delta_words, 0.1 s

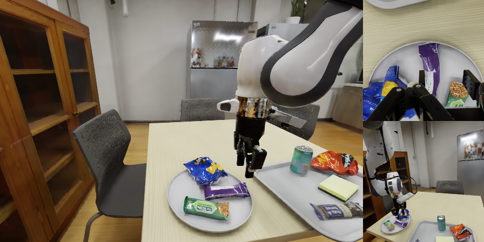R 188 280 397, 2 100 -1, 7 -1 -100, 54. Camera 394, 0 32 95, 100 0 0

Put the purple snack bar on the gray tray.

R left 10 down 4 away 5 tipaway 1 ccw 1 tipleft 1 close 1
